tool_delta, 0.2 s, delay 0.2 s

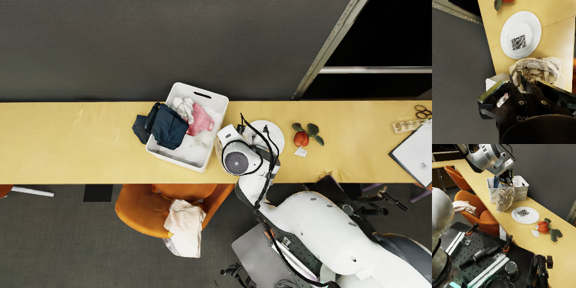R 88 947 326, 10 85 52, -20 53 -83, 28. Camera 1182, -1 95 30, 100 1 0

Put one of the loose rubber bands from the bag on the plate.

R517462441485501500472
